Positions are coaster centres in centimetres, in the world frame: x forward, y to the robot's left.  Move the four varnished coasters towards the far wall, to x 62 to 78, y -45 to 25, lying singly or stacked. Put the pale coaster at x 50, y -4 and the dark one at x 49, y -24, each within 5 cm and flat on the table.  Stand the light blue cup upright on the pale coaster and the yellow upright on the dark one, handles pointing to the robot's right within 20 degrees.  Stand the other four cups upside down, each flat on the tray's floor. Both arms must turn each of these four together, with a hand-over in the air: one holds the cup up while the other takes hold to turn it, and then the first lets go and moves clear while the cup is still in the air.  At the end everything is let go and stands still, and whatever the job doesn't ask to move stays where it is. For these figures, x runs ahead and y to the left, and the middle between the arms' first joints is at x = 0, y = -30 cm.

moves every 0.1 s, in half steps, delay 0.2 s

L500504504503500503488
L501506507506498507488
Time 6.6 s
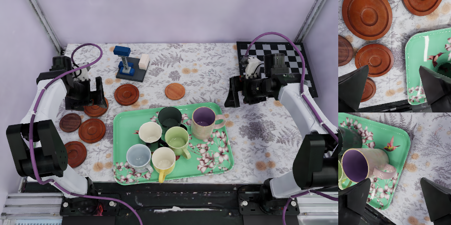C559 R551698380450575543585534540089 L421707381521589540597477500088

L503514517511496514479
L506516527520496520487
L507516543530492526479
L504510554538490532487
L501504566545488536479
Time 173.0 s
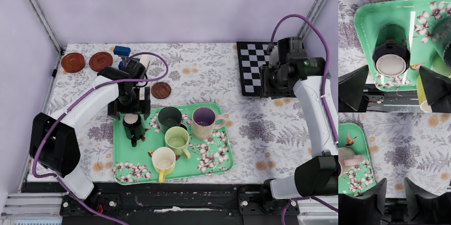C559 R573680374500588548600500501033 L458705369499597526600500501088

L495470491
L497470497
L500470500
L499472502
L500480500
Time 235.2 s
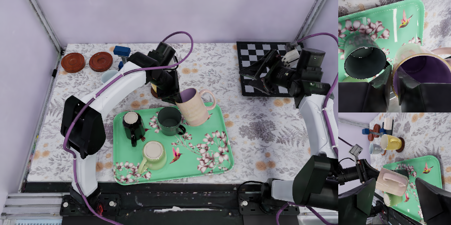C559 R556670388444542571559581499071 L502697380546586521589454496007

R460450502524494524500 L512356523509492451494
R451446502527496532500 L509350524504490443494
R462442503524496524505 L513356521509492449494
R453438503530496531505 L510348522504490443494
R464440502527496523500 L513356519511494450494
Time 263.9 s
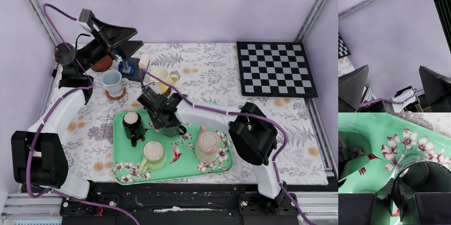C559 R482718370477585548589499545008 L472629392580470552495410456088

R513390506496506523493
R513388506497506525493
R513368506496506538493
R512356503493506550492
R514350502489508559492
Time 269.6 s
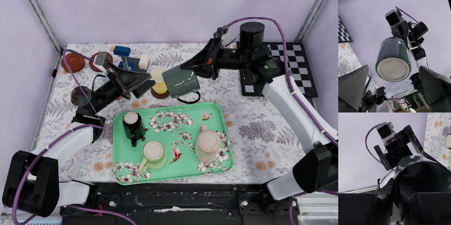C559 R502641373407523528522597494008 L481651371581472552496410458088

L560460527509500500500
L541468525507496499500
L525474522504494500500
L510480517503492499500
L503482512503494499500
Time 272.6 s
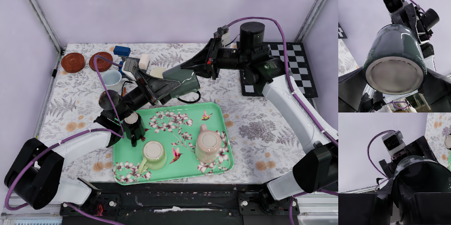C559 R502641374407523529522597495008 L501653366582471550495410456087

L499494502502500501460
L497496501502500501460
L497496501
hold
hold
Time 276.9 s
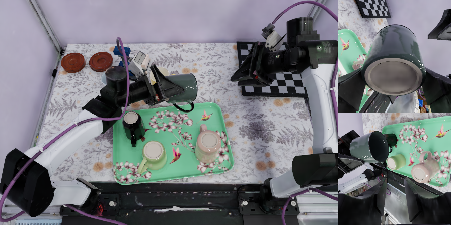C559 R543654370437566540574567506033 L499667370584522550542416466086

R594594509498510436500 L484598491477510566490
R596592506498510436500 L485592485478512565490
R596584506502510437500 L484588482478512565490
R594576509504508436500 L480588480478512565490
R589570511505506439500 L479586479478512565490
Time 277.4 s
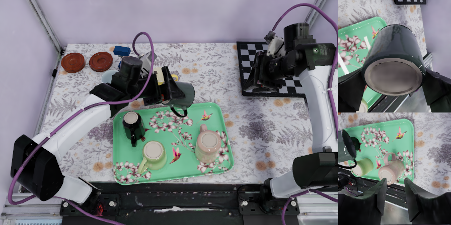C559 R556667372464582544592538504033 L497680373571553547569433473086

R584564513506506443500 L475584478478510565490
R569554513503506453500 L472582479478510565490
R556542512504504462500 L471580476475510566490
R540530509502504472500 L469578475475510566490
R528524506500504480500 L466578474473510565490
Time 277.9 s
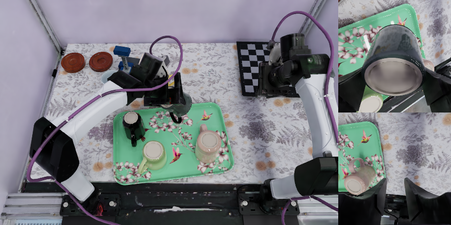C559 R569676373490587548599510502033 L496691374549577541587457476086

R521520503497504488500 L461582469473510565490
R516522498496502489500 L459578469473508560490
R515522496495502491500 L460562467475508550490
R515522496494502493500 L462552463479508541490
R512520497494502493500 L464542464481508533490
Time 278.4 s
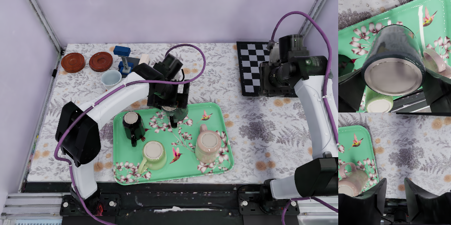C559 R571677374496586550600503502033 L496703376525591534596482477086

R509512500 L468538464482508529490
R504508500 L472538465481508527490
R502504501 L474536464480508524490
L474534464481508522490
L474530464482508520490
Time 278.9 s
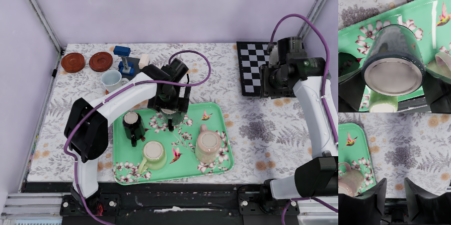C559 R573679374500587549600500501033 L494709376515594532597492478086

L474532464483508519490
L476530465483508519490
L477530463483508519490
L477530463483508519490
L477528463484508517490
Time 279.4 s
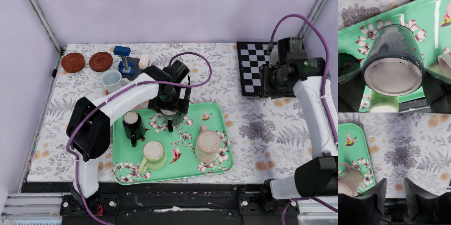C559 R573679374500587549600500501033 L494711376513594532597494478086

L475526463484508517490
L474526464484508517490
L474526464482506516490
L473524466483504514490
L476516470485502513490
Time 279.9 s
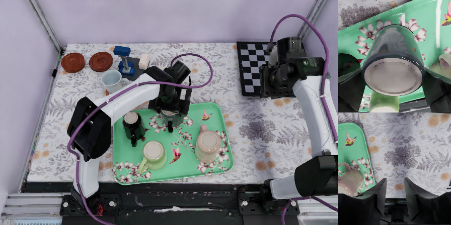C559 R573680374500588548600500501033 L494712376512594531597495476086

L482506477490502508490
L488502484494500504490
L493500490
L497500497
hold
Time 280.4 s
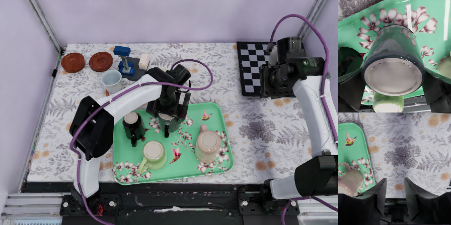C559 R573680374500588548600500501033 L491714372506597525597500475086

L504494502
L504494502
L504494502
L504494502
L501494503
L501494503
L501496503
L501496503
L502502501502500501490
L502508501
L501522498501498503490
L502534496502498505490
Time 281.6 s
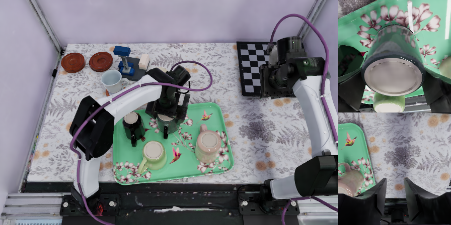C559 R573679374500587549600500501033 L490715371506597524597501475086

L503536497
L505534502
L506528507
L504522511
L502518510
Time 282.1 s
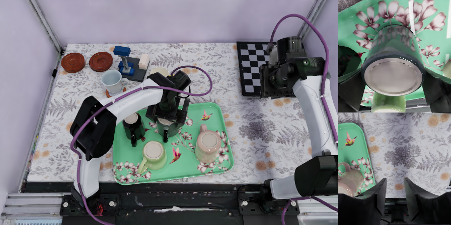C559 R573679374500588548600500501033 L490719370505597523597501474086

L501518507
L500516504
L498516504
L498514504500498504514
L498514504
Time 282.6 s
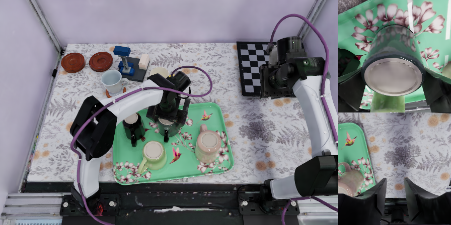C559 R573679374500588548600500501033 L491720370506597524597501474086

L498514504
L499514502
L500514500
L498514499
L499502497
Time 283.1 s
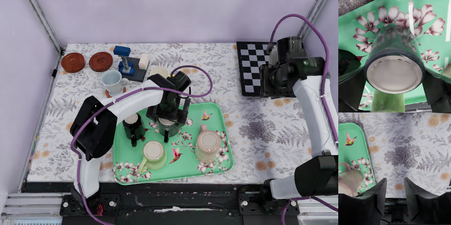C559 R573679374500588548600500501033 L491720371505597525597502475088

L498486499
L500456500
L500430500
L500412500
L495408496
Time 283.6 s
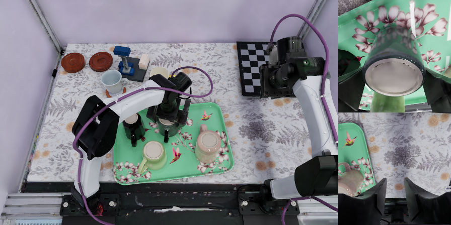C559 R573679374500588548600500501033 L491720371504597524597503475088

L490424489
L487438485
L485462485494500504500
L487474485
L490480489
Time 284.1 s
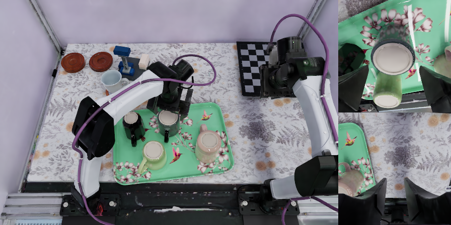C559 R573679374500588548600500501033 L492708373504597526597502475089

L493482492
L495482496
L497484497
L499488497
L499492497
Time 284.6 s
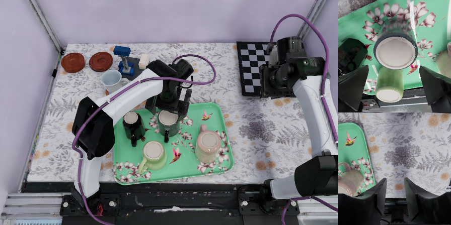C559 R573679374500588548600500501033 L491706371503597524597503475089

L500492500
L502492501
L502492501
L502494501
L502494501
L502494501
L502494501
L502494501
L502494501
hold
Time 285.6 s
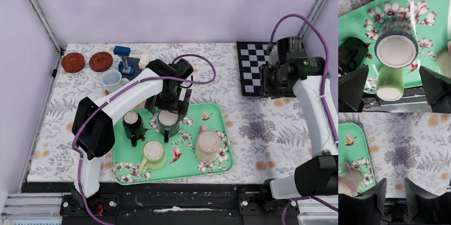C559 R573679374500588548600500501033 L490706371502597523597504475089

hold
hold
hold
hold
R500500500500500500540 L499488502502500501500
R500500500500500500540 L499476502503498499500
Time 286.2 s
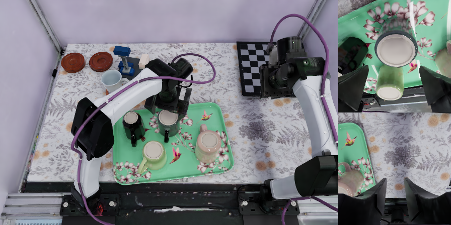C559 R573679374500588548600500501033 L490705371503597524597503475089

R500500500500500500540 L480454500507494499500
R500500500500500500517 L460442497506492501500
R500500500500500500512 L433442494508490501500
L414448496508488501500
L403464501507488503500
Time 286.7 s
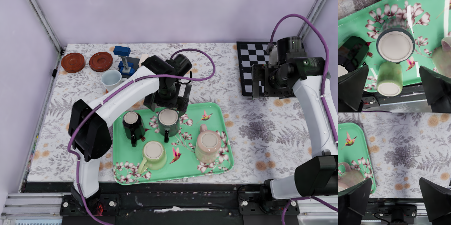C559 R573679374500588548600500501086 L490698371506596527597501476089

L394488496505490509500
L394504496501492512500
L393512498501494512500
L418514503502496510500
L420510503505498509500
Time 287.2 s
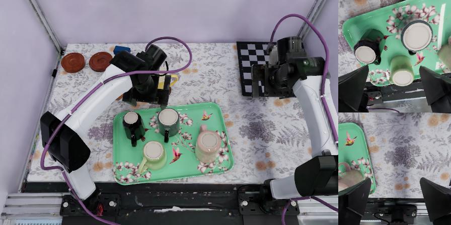C559 R573679374500588548600500501087 L474687370507594534599498485089

L421508506506498507500
L407508507506498507500
L424510508504498506500
L427508507505500504500
L428510505503500503500
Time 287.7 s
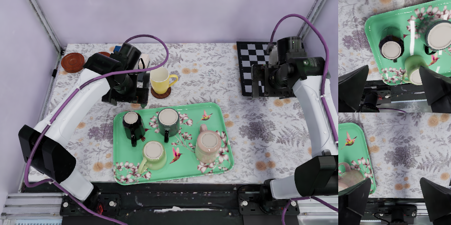C559 R573679374500588548600500501087 L457684370504592539600500491089

L412512505503498503500
L428512505
L432510505503502503500
L432510505502504501500
L421512504502502501500
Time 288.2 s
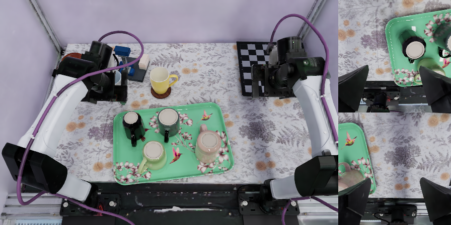C559 R573679374500588548600500501087 L442680371501590544600500497089

L430514506
L445514506499504502500
L457518507500506500500
L457520507
L460518506500504500500
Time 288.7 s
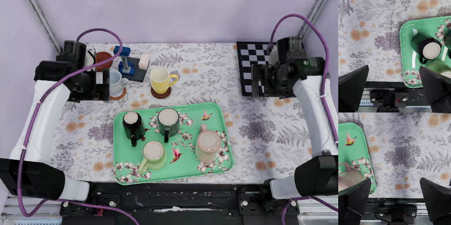C559 R573679374500588548600500501087 L429677370500588548600500500089

L469518506
L477520507
L481522509496504500500
L483522510
L483520510498502499500
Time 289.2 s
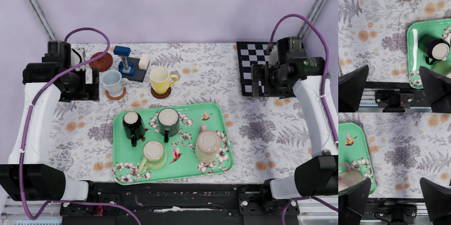C559 R573679374500588548600500501087 L422676370500587550600500501089

L480520511
L483518510
L487520510
L493518510
L498520510
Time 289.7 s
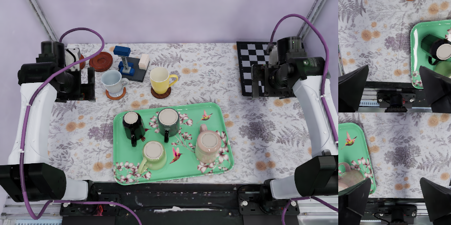C559 R573679374500588548600500501087 L419676370499587550600500502089

L498520510
L498518510
L498518510
L498520510
L497520507
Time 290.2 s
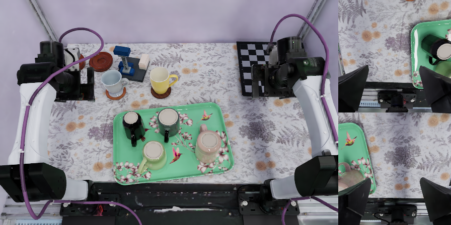C559 R573679374500588548600500501087 L419676370500586550600500501089

L498516505
L498510504
L501508503
L502506501
hold
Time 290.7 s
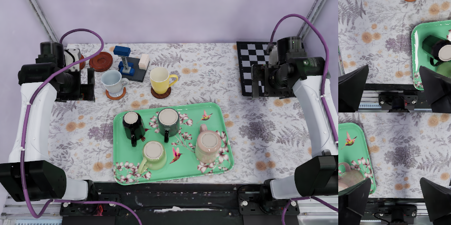C559 R573679374500588548600500501087 L418678371500587550600500500089

hold
hold
hold
hold
hold
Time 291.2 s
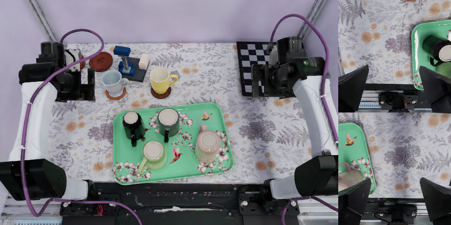C559 R573679374500588548600500501087 L418679371500587549600500500089

hold
hold
hold
hold
hold
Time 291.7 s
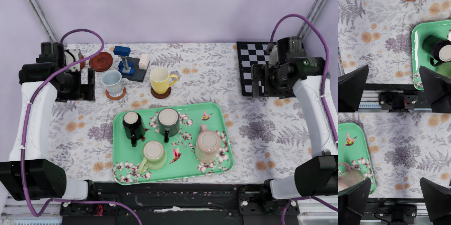C559 R573679374500588548600500501087 L418679371500587549600500500089

hold
hold
hold
hold
hold
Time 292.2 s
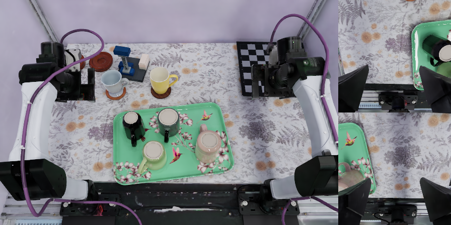C559 R573679374500588548600500501087 L418679371500587549600500500089

done
